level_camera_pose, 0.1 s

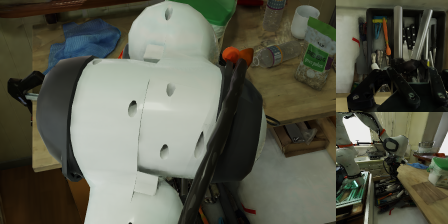R 51 800 579, -1 97 -25, -97 -7 -24, 51. Camera 860, 0 74 67, 100 0 0
R513700395499597475403493476051

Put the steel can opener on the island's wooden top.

R502700404505596474403498476010
